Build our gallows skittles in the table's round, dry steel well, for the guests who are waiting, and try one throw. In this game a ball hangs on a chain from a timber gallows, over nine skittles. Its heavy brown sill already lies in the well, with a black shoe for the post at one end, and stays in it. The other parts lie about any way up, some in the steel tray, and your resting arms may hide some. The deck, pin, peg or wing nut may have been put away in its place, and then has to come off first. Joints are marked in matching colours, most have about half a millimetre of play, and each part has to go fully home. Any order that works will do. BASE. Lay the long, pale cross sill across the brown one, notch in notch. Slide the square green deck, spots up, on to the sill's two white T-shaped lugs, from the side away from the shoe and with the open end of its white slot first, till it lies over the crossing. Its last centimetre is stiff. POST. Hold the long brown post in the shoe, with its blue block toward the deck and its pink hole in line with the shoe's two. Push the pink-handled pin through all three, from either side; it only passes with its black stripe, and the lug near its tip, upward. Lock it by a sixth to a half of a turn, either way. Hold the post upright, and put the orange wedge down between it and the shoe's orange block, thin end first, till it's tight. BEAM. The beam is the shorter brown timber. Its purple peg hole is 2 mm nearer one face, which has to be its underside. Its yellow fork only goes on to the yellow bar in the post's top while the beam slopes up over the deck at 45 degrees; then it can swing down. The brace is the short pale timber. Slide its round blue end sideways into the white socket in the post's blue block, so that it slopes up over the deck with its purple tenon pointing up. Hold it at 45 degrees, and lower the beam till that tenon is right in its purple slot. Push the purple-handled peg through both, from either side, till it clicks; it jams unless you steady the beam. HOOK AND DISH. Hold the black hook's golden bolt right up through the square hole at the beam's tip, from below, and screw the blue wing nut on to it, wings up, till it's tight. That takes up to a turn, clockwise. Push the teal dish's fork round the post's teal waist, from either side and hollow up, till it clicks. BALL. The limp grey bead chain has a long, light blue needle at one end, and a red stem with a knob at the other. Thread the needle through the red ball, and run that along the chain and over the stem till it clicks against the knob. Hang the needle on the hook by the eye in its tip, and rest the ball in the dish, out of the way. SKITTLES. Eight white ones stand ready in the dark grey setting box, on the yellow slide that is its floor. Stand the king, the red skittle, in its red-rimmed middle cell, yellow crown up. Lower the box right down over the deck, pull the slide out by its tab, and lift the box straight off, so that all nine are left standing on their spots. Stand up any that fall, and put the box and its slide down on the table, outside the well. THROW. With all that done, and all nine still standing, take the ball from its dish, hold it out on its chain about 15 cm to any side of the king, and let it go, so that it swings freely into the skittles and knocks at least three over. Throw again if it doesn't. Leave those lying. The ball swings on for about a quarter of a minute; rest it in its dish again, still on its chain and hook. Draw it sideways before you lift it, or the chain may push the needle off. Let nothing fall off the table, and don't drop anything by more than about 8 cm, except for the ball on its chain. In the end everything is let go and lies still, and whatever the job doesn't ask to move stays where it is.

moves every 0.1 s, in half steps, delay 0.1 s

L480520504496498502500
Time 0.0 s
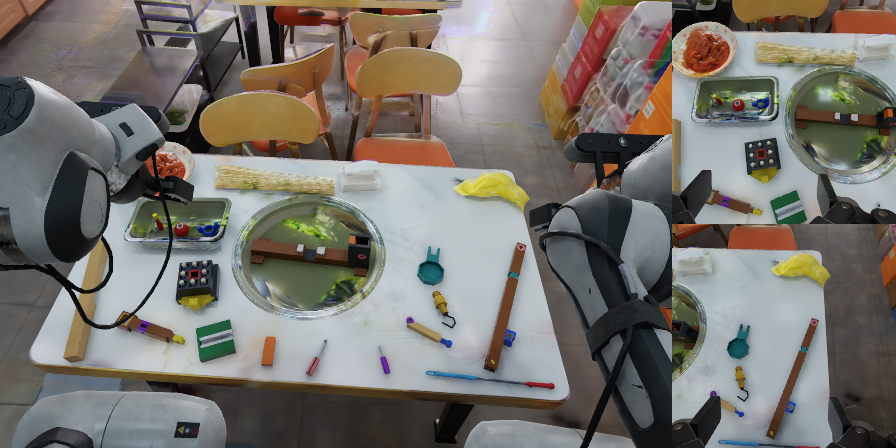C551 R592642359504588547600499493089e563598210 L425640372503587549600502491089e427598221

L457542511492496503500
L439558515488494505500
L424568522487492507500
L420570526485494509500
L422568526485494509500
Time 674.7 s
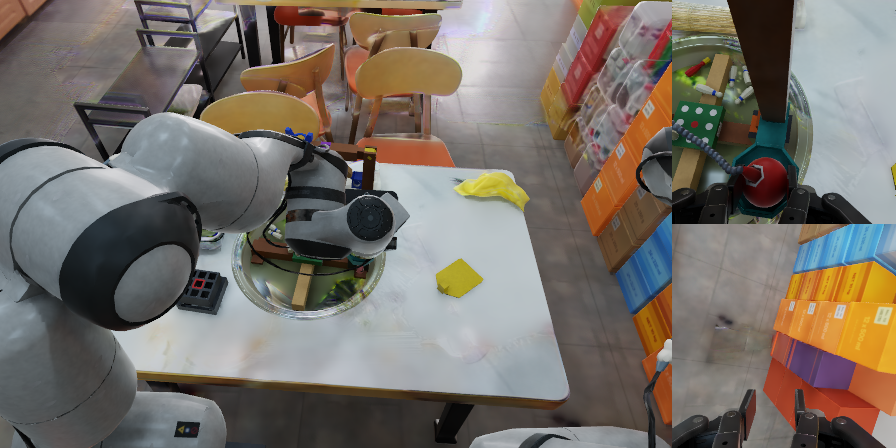C551 R666646367548587504585452520036e582573256 L514705395503587550600500494040e444575305

hold
hold
hold
L500500498500500500514
L500500498500500500513
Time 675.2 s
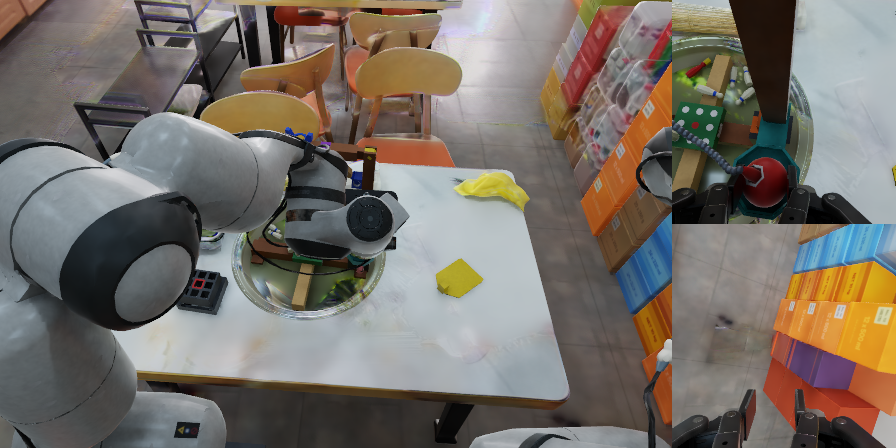C551 R666646367548587504585452520036e582573256 L514705395503587550600500494040e444575306

L500500500500500500513
L500500500500500500508
hold
hold
hold
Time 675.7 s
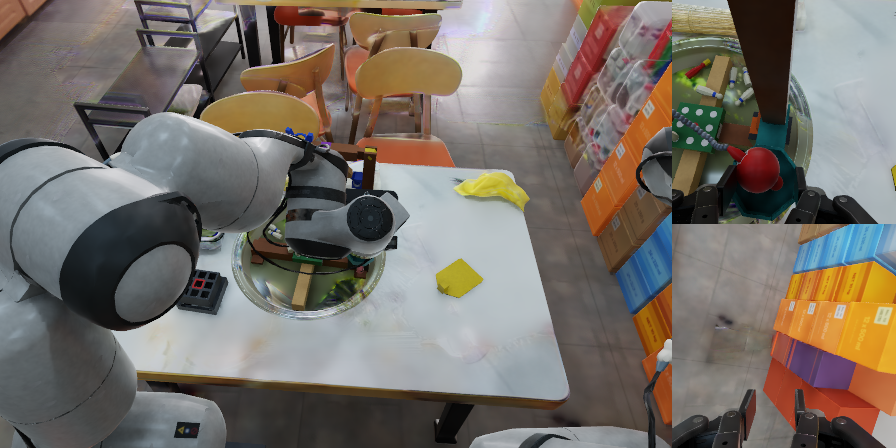C551 R666646367548587504585452520036e582573256 L514705395503586550600500494053e444575305

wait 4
L499488490
L497476482
L498462476
L496450470
L491440465
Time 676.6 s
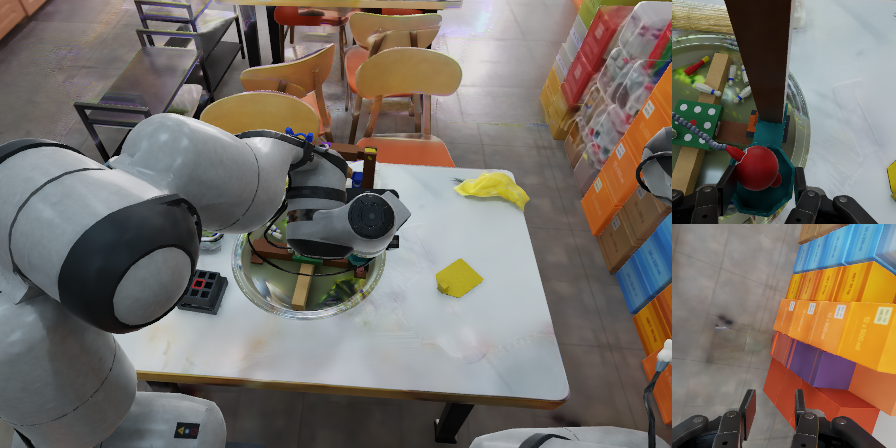C551 R666646367548587504585452520036e582573256 L516703394504587549600498495053e444575303

L483438463
L479438460
L477440460
L478454468
L478468478
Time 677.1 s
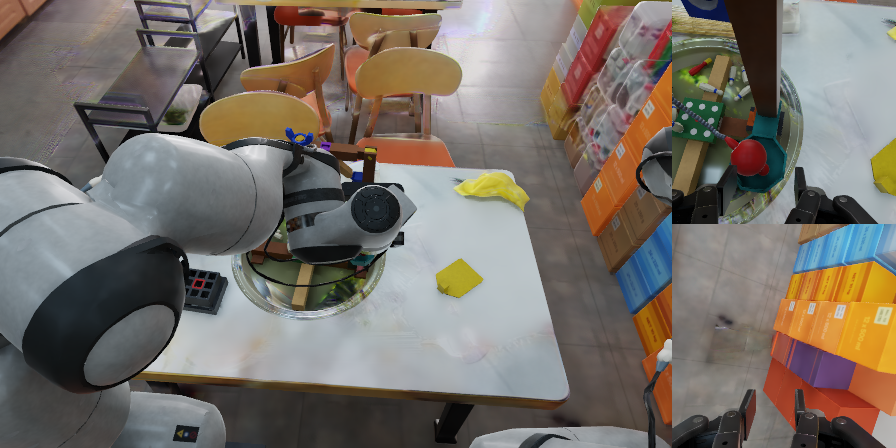C551 R666646367548587504585452520036e582573256 L516694389504587549600498494053e444573293

L477482484
L479490490
L481494490
L483494493
L482492495
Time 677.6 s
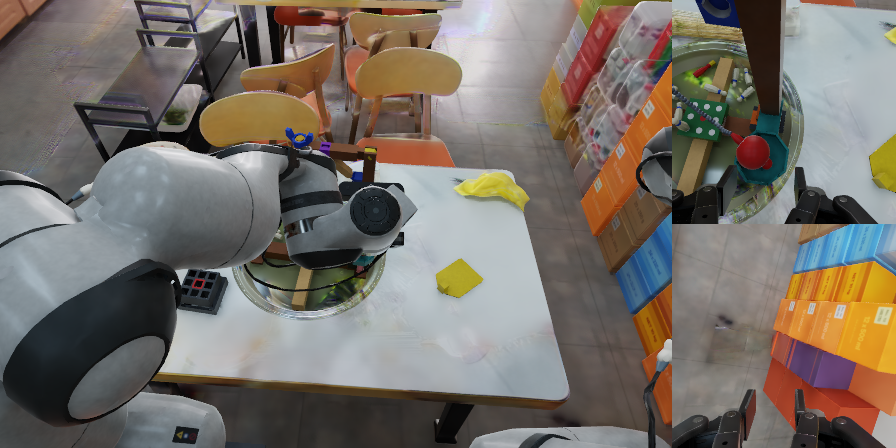C551 R666646367548587504585452520036e582573256 L515693388504587549600499494053e444572288

L486490497
L490492497
L496494500
hold
L502502500
